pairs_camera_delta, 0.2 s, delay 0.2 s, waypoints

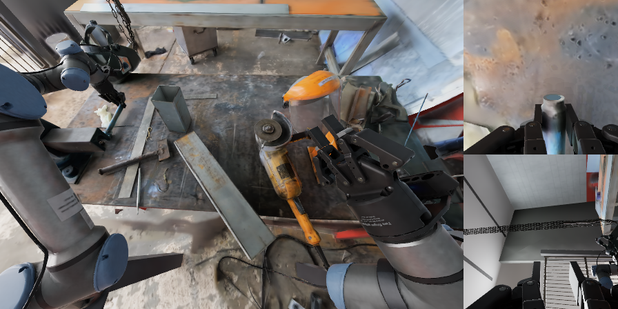R 150 -42 263, -48 -84 24, -17 36 92, 30. L -612 -273 890, 5 43 90, 99 7 -9, 24. Camera 655, -3 -49 -87

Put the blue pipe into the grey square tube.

R: position x=+0 y=+0 z=+1 rotation rx=-0.2 ry=+0.3 rz=-0.2 grip=+1 | L: position x=-10 y=-12 z=-104 rotation rx=+18.7 ry=+1.2 rz=-1.4 grip=-24
